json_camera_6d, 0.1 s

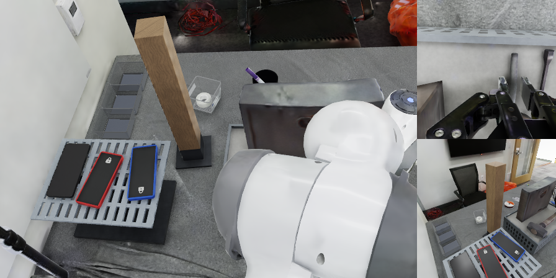R 415 124 982, 16 56 81, -13 83 -54, 22. Camera 1066, -16 -56 -81
{"arm": {"position": [0.415, 0.124, 0.982], "rotation": [0.977, 0.018, -0.210, -0.132, 0.829, -0.543], "gripper": 0.022}}

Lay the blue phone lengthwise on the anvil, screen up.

{"arm": {"position": [0.386, 0.080, 0.913], "rotation": [0.980, 0.007, -0.199, -0.118, 0.825, -0.553], "gripper": 0.021}}
